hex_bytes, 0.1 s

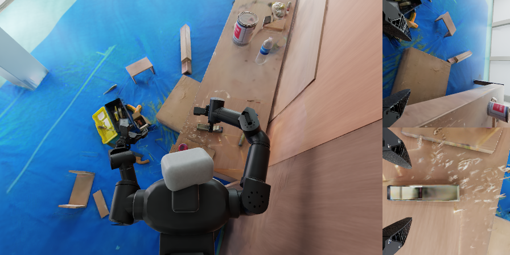R 138 1216 501, 0 100 0, 15 0 99, 92. L -353 1152 468, 23 56 79, 96 -2 -27, 92. Camera 1294, 0 93 37, 100 0 0

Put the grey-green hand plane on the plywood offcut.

802816870800800800004800800800800800800000
